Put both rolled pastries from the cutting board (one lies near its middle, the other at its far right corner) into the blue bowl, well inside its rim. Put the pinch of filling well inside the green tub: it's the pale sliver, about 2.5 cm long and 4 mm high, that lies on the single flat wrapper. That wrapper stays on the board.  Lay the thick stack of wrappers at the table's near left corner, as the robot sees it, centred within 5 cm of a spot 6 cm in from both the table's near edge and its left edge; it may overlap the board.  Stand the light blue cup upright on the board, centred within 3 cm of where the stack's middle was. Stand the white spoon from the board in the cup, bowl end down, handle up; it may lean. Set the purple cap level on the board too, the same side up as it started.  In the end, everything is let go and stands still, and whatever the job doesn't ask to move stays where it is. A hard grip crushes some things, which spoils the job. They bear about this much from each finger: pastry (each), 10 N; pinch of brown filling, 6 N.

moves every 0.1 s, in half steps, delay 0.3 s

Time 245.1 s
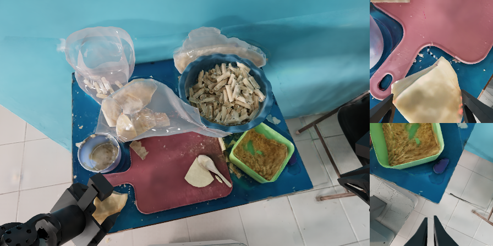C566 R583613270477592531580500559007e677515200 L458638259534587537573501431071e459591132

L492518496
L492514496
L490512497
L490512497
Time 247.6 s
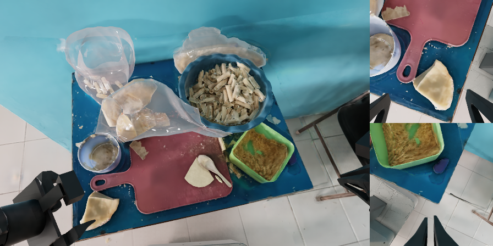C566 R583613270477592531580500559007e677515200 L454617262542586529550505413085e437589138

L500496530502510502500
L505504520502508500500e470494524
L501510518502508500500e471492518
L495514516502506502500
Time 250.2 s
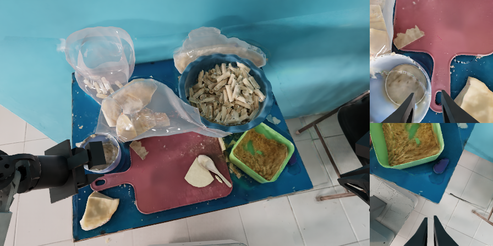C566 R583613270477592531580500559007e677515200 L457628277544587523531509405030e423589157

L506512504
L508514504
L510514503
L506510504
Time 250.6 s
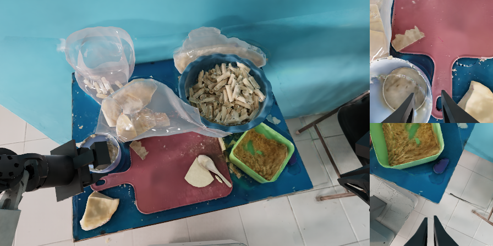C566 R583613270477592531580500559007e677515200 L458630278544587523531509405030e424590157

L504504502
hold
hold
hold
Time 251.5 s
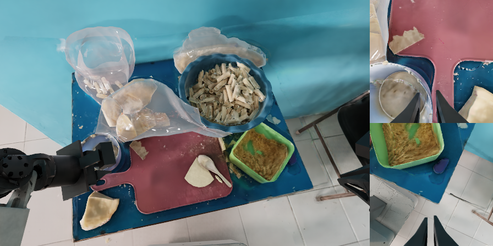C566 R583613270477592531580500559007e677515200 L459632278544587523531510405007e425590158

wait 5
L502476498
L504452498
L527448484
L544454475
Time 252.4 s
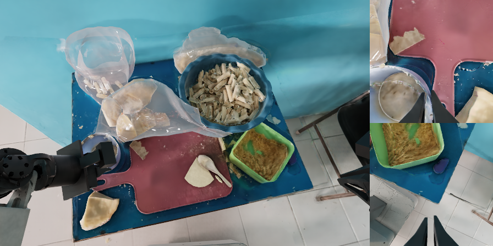C566 R583613270477592531580500559007e677515200 L459632278544587523532509406007e425590158

L550466465
L561482456
L561490456
L563492458
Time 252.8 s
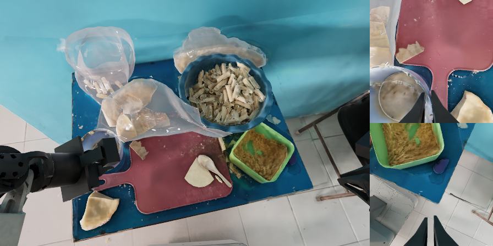C566 R583613270477592531580500559007e677515200 L466622275544587524532511406007e426590156

L565496458
L563500460
L563502460
L556510461
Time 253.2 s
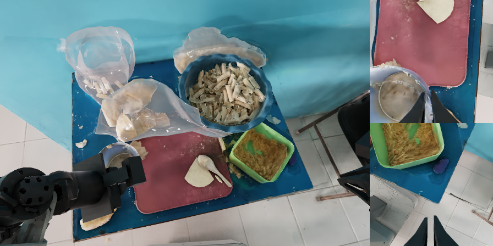C566 R583613270477592531580500559007e677515200 L478621267543587523531510405007e429590150

L548518467
L538518472
L531514478
L523510485
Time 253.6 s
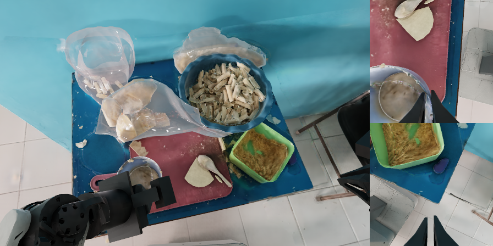C566 R583613270477592531580500559007e677515200 L489623260544587523531510405007e433590145

L514512493
L508516494
L506516494
L506516494500498498500
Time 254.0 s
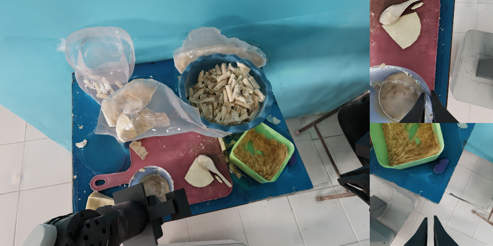C566 R583613270477592531580500559007e677515200 L493626257544587523531509405007e436590142

L506516494e519500487
L506514494
L506512496
L502508498
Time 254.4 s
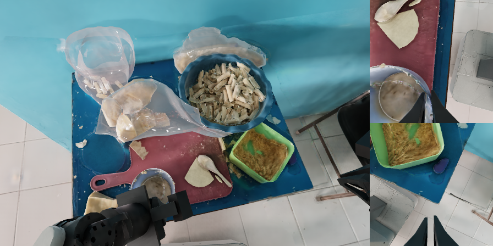C566 R583613270477592531580500559007e677515200 L494630256544587523532509406007e437590140

hold
hold
hold
L502498498500500500530
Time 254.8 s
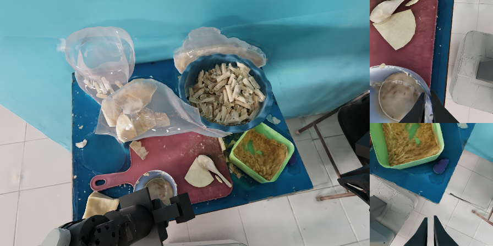C566 R583613270477592531580500559007e677515200 L495631256544586524532509406007e439590139

L502498498500500500530
L500500500500500500519
hold
hold
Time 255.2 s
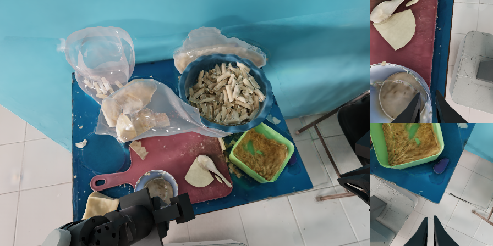C566 R583613270477592531580500559007e677515200 L495631256544587524532510406033e439590139

hold
R476506499508500506520 L490474495
R448512495513498511520 L479448491
R431518486515496515512 L462436496
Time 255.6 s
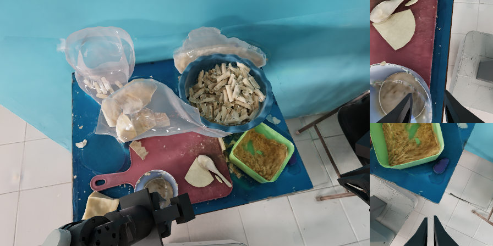C566 R583613270477592531580500559007e677515200 L495631256544586524532509406035e439590139

R417516485517494517500 L452442503
R421514487519494515500 L447444507
R449510489511496511500 L468464504
R447512489509496511500 L461474510
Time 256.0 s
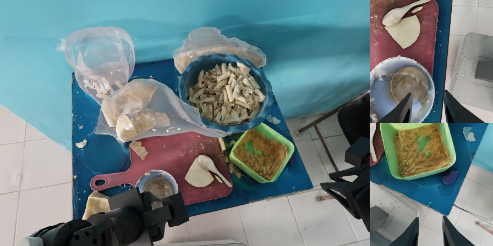C566 R572615269469585541580500560027e676519202 L489620255545586525533510406035e435589139

R436512494515496513500 L447476513
R426516494519496515500 L429472520
R441516486509496513500 L449480515500498502500e477496513
R446520493509498511500e478552503 L455488513498494500500
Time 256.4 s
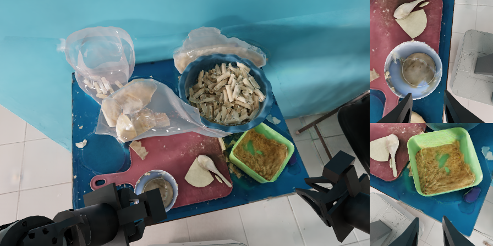C566 R562616268461578550578499562027e673527204 L481614256546586524533509406035e430587140

R444526505515498513500e474560502 L445494515494488498500
R436536504519498515500 L427494520494484498500
R443534489509496513500 L449498515496488500500
R450532499509496513500 L455498513496490498500
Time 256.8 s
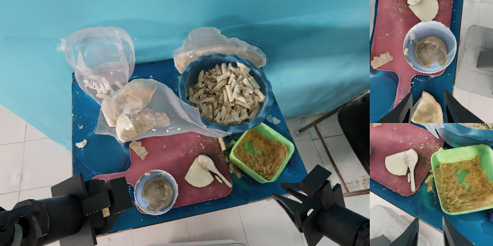C566 R551619268454568557577499564027e669536206 L469610259544586525536508407035e426586141

R457532515513496513500 L449498515496488498500e478492507
R467542522513498511500 L439496518496486500500e473490508
R465532516511498511500 L451498515496488500500
R472520506508498508500 L469498512498492500500
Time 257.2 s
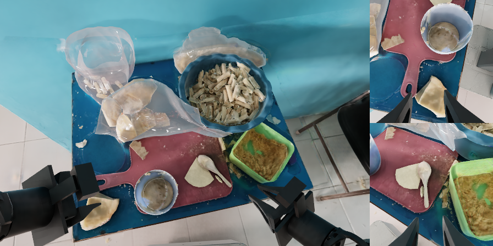C566 R541627267447559560575501566027e664546207 L459610262544586526545504411035e424586142

R478518503506498506500 L475498509498494498500
R484518507506498504500 L480498507
R487518509504500504500 L477498509500496500500
R488514507504500504500 L482496507500496500500e484494503
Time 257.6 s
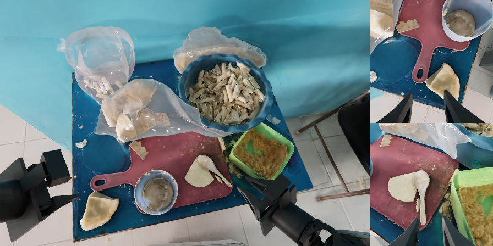C566 R536631271443551564575500566027e660552209 L451610264542587527551502414035e422585143

R488510503 L484496507500496500500e484492503
R488510503504498504500 L482498505498496500500
R488510505504498504500 L480500507
R492512504 L484500505498496500500
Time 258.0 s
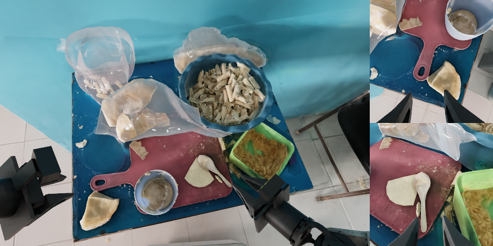C566 R535634272442548566575500566027e658555210 L449610265543586527552501415035e421585144

R492506500e492512492 L490498505
R494502500e496508492 L494496504
R496504496 L496496504
L498498504
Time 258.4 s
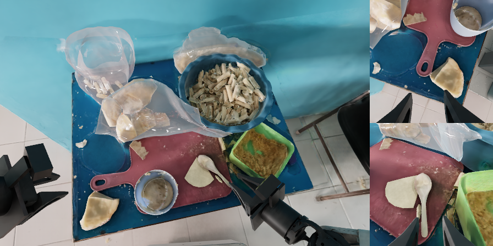C566 R533635273441546566574500567027e656556209 L445610265541587528555500416035e420584144

L498498504
L498496502
hold
hold
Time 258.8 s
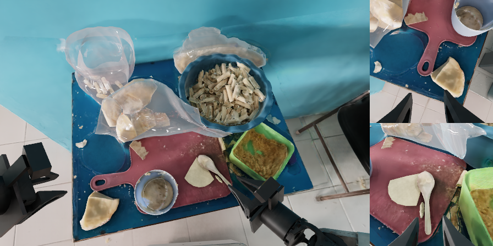C566 R533636272441547566574501567027e656557208 L445610266541587528555500417035e420584144

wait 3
R498506500502498502500
R496512502
R498512502
R494512500
R494512500500498500500
R494512500
R496512500
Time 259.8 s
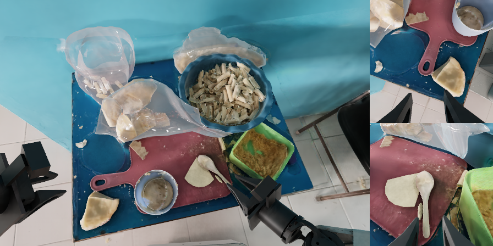C566 R532638273440545566574500567027e655559209 L445610266541587528555500417035e420584144

R496514500500498500500
R496510498
R498506498
R500506500
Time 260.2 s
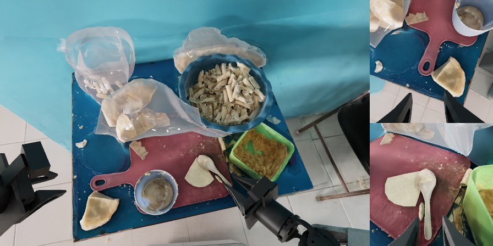C566 R531640274439546565573500568027e654560209 L445610266541587528555500417035e420584144

R498508500
R498508498
R498506496
R500506496
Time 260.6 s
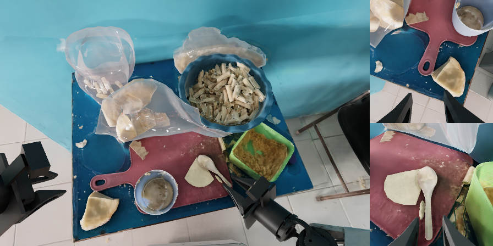C566 R531642274439546565573500569027e653560210 L445610266541587528555500417035e420584144

R500508498
R500508498
R500508496
R500510496
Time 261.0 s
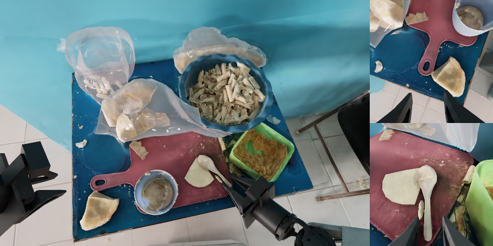C566 R531642274439545565573500569027e653561210 L445610266541587528555500417035e420584144

R500500500
hold
hold
R502504498
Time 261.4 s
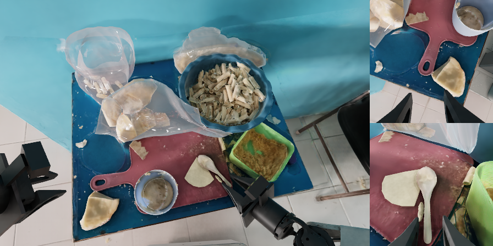C566 R531642274439544565573500569027e652561210 L445610266541587528555500417035e420584144

R502504496
R502502494500500500480
R502502492500500500480
R500500494500500500491
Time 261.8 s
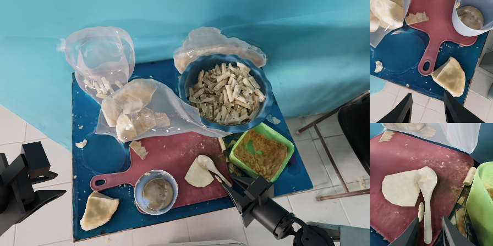C566 R531642274439545565573500569027e652561210 L445610266541587528555500417035e420584144

hold
hold
hold
R502482496
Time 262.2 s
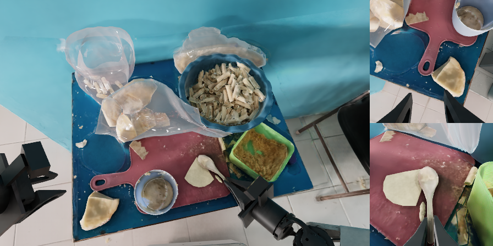C566 R530642274438545565572500569008e653561210 L445610266541587528555500417035e420584144

R504464492
R504446496
R508446502
R506468504
R504484506
R504496508
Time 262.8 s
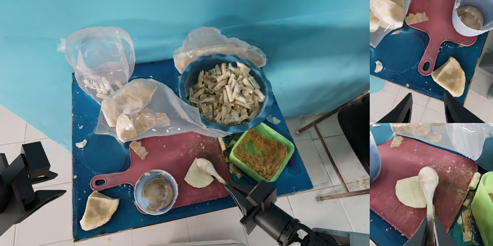C566 R530636270438546563571501570008e655559209 L445610266541587528555500417035e420584144

R502498506
R502498506
R502496506
R502496506
R500498504
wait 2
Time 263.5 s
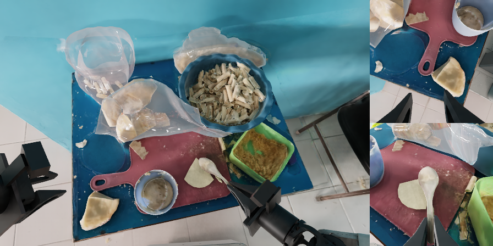C566 R530634271438546563571501570008e656557209 L445610266541587528555500417035e420584144

hold
R498490500494496496500
R496478498489492491500
R492458502483488485500
R492448504479486481500
R490442505477484481500
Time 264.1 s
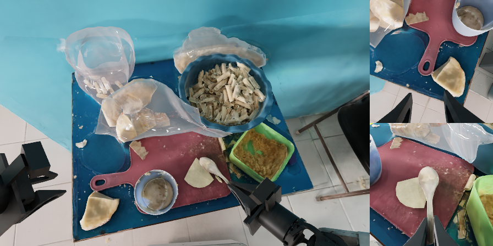C566 R530633270438551560570501571008e657555210 L445610266541587528555500417035e420584144

R488442503477484481500
R488444501477484479500
R488446499477484479500
R486444499477484479500e484496541
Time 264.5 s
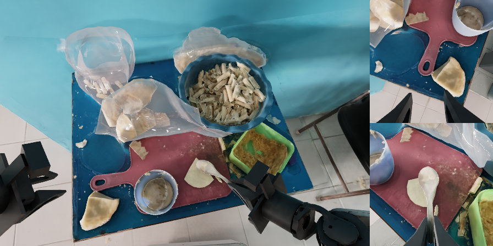C566 R529624270442569543563504577008e658550216 L445610266541587528555500417035e420584144

R486444501477486479500e477498549
R476444495477486481500
R476446495477484479500
R472446498477484477500
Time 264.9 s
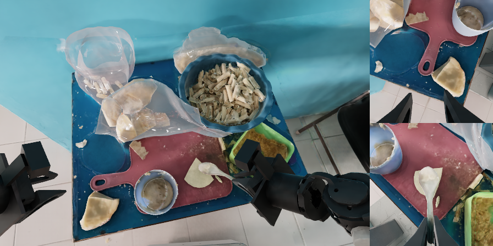C566 R529614270452584524556509582008e656548224 L445610266541587528555500417035e420584144

R468446498477486477500e451402649
R452446493473494478500e436390662
R436438494467502478500e414394671
R430438496467504478500e408396665
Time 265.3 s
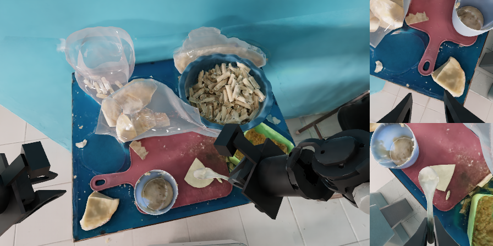C566 R524606268460591508550515585008e650546236 L445610266541587528555500417035e420584144

R412448491467510482500e394410658
R409464487467514486500e393424644
R413476485471516488500e398438622
R421486489477516491500e408452599
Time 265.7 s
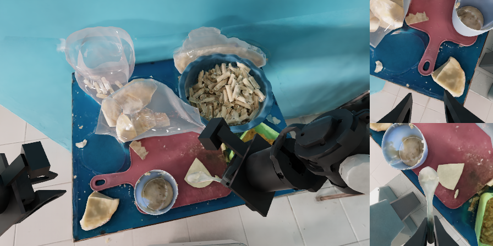C566 R519603266464593499553521582008e644539249 L445610266541587528555500417035e420584144

R436490494484512493500e430468570
R456496499494506498500e454486537
R474506498496504502500
R490514495494506500500
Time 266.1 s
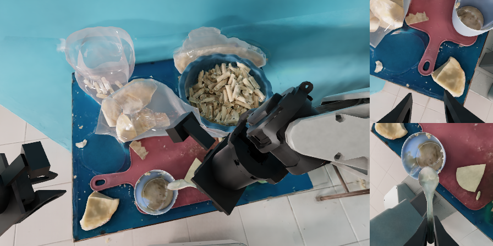C566 R507601264469594487561530573008e633533262 L445610266541587528555500417035e420584144

R490516493494506500500
R488512493
R485512491496502502500
R487510491496504502500
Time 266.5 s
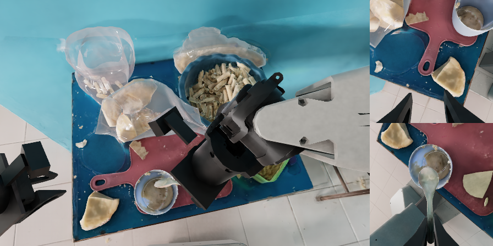C566 R503601265468594487564532570008e627532266 L445610266541587528555500417035e420584144

R492508494
R496504494
R498502496
hold
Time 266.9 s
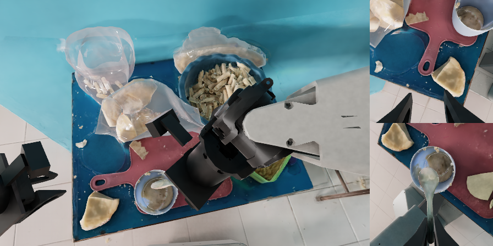C566 R501603264467593486565533568008e626534267 L445610266541587528555500417035e420584144

R498502496
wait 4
R502524500494500494500
R504546498490500491500
R502538500492498494500
R502532496494498494500
R502530498494500494500
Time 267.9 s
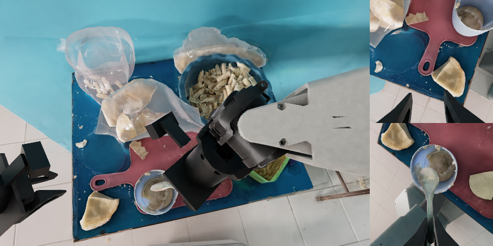C566 R501607264469594483567534566008e625535267 L445610266541587528555500417035e420584144

R498530498494500496500
R500526502496500496500
R502524498496498496500
R500518498
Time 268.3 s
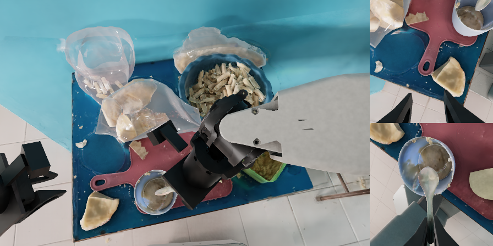C566 R502613264473594479568534565008e622537267 L445610266541587528555500417035e420584144

R500514500
R500514500
R502516500
R502516500
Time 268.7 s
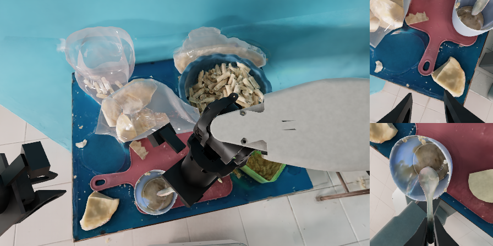C566 R502617263475594477568534565008e620539267 L445610266541587528555500417035e420584144

R500508500e498514494
Re498510494
R502502496
hold
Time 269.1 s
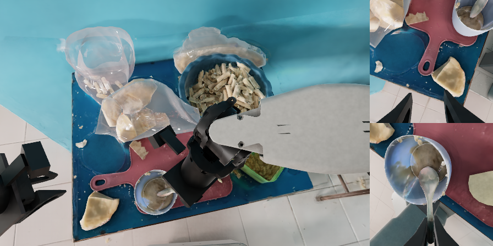C566 R502619263475594477568534565008e620540267 L445610266541587528555500417035e420584144

R502500504
R500498504
hold
hold
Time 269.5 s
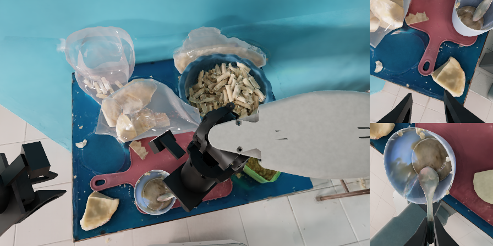C566 R502621262475594476568535565008e620542266 L445610266541587528555500417035e420584144

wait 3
R500500500498500498521
R500500500498500498521
R500500500500500500514
hold
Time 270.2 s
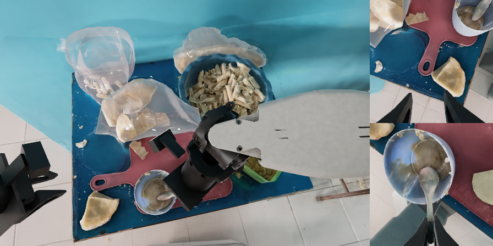C566 R502620262476594476568534565015e620542266 L445610266541587528555500417035e420584144

hold
hold
R508478502
R514458503
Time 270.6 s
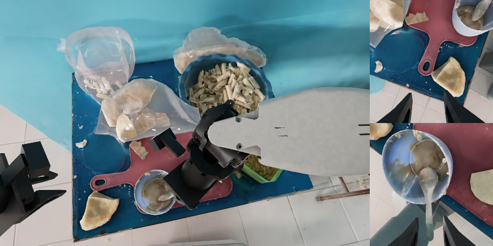C566 R502620262476594476568534565028e620541266 L445610266541587528555500417035e420584144

R529452512508502502500
R547460525516502503500
R557504525526504504500
R553536521532506504500
R548556507530506504500
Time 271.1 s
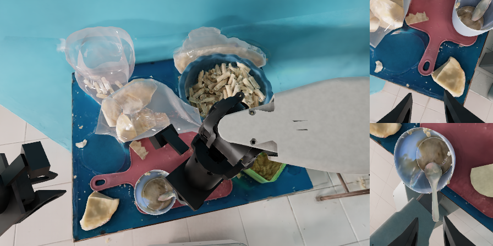C566 R506612264474594480567533567028e625539265 L445610266541587528555500417035e420584144

R548560499528506504500e552550427
R546554505530508506500e551556417
R546554509532510508500e549554413
R540546498520506503500e538542428
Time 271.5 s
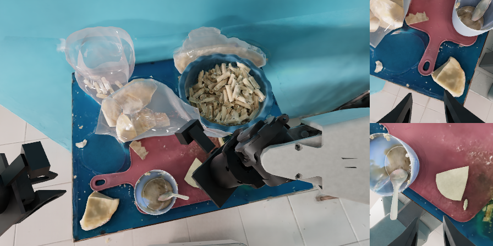C566 R515620269472596504569517571028e635541256 L445610266541587528555500417035e420584144

R537542492514506503500e532536438
R526534494514506503500
R522528499514506503500
R518518503510504503500e515524457
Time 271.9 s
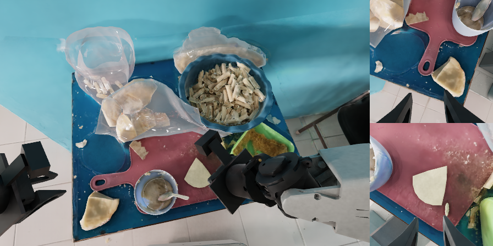C566 R522628271469593521571508570028e642548244 L445610266541587528555500417035e420584144

R512512503508502502500e511528457
R514518497506502500500
R517526485502502500500
R512518493504502500500
